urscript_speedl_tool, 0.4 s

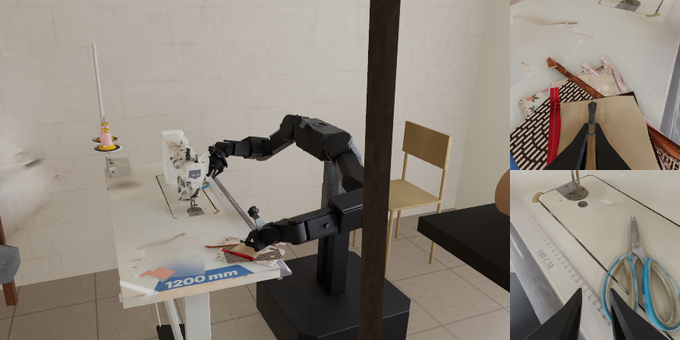R -209 752 1979, -29 57 -77, -94 0 35, 27. L -23 763 1363, -63 57 53, 64 1 76, 7. Base. Camera 805, 0 34 94, 100 0 0

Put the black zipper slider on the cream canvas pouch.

speedl(in_tool([-0.052, 0.085, -0.066, -0.19, 0.00, 0.13]), a=5) # right
rq_move(185) # right
speedl(in_tool([-0.034, -0.005, 0.004, 0.03, -0.02, -0.03]), a=5) # left
rq_move(255) # left
set_base([0.000, 0.000, 0.000])
